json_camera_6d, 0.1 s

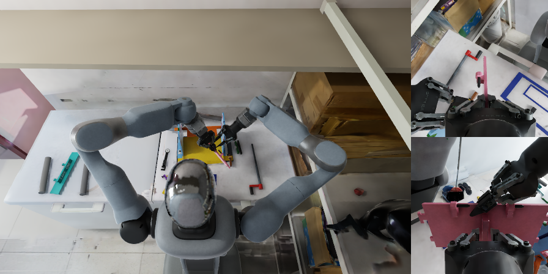R 49 40 1086, -67 61 43, -65 -76 5, 22. L 48 68 1053, 45 59 67, -76 64 -6, 6. Camera 1177, -1 -56 -83
{"right": {"position": [0.049, 0.040, 1.086], "rotation": [-0.359, 0.248, -0.900, -0.652, -0.757, 0.052], "gripper": 0.022}, "left": {"position": [0.048, 0.068, 1.053], "rotation": [0.467, 0.483, -0.741, -0.763, 0.643, -0.063], "gripper": 0.006}}

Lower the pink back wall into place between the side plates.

{"right": {"position": [0.068, 0.022, 1.074], "rotation": [-0.362, 0.251, -0.898, -0.649, -0.760, 0.050], "gripper": 0.023}, "left": {"position": [0.048, 0.068, 1.053], "rotation": [0.469, 0.483, -0.740, -0.763, 0.644, -0.063], "gripper": 0.000}}
